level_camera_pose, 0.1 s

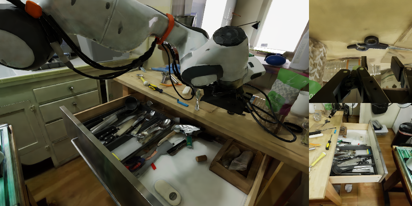R 331 267 549, 47 73 50, -72 -1 69, 43. Camera 335, 3 47 88, 100 -6 0
R583567387547573550428499569043

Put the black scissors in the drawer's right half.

R584567387549571551428499570043
